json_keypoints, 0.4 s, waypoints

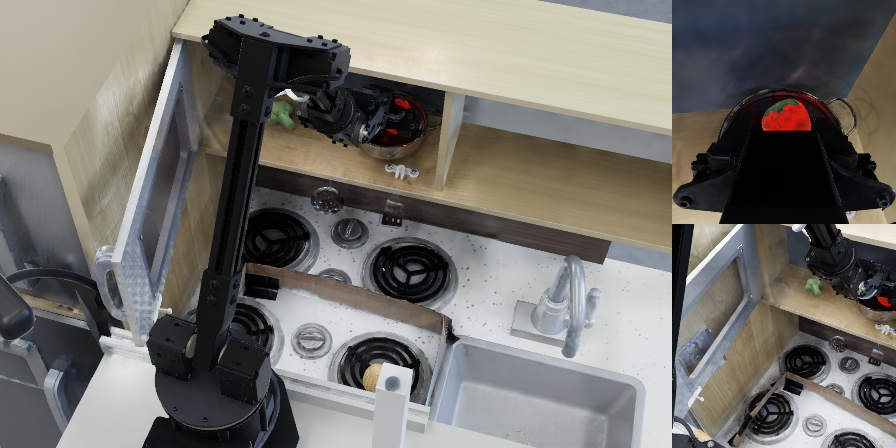R 434 -52 277, 79 -12 -61, -12 -99 3, 43. Camera -365 -214 1084, 60 17 -78, 27 -96 0
{"arm": {"points": [339.5, -38.1, 350.0, 437.9, -20.7, 276.4, 430.1, -83.2, 278.2]}}

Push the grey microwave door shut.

{"arm": {"points": [258.8, -18.3, 386.6, 359.2, -6.4, 316.8, 352.3, -58.7, 317.8]}}
